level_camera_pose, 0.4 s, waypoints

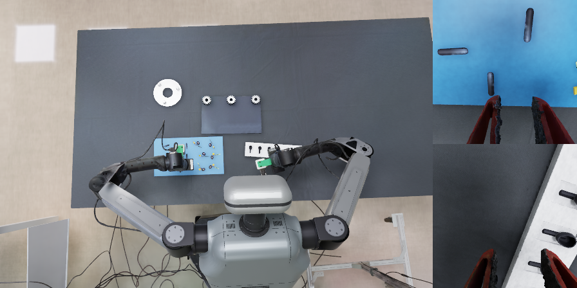R 255 1405 113, -10 99 4, -24 -6 97, 29. L -148 1423 86, 5 100 0, 100 -5 6, 21. Camera 1482, 0 99 13, 100 0 0
R564851278490599504476494597029 L463856271505600500600495506021

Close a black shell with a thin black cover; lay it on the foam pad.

R556852284492600503438493578028 L464857281504600500599496509021
